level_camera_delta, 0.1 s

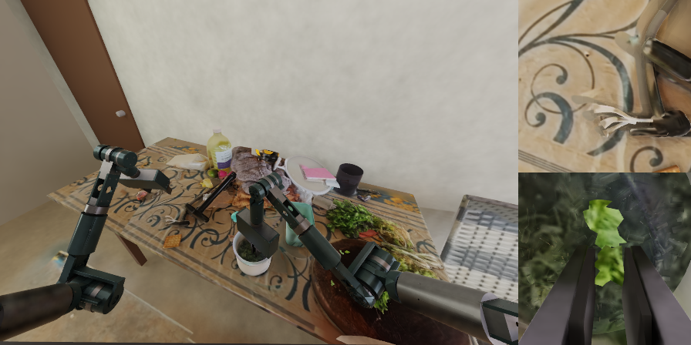R 1 599 352, 1 100 0, 71 -1 -71, 11. L -407 494 554, 3 88 47, 100 0 -7, 80. Base. Camera 673, 1 58 81, 100 -2 0

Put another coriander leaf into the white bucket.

R500500500500500500522 L500500500500500500500 B500500500
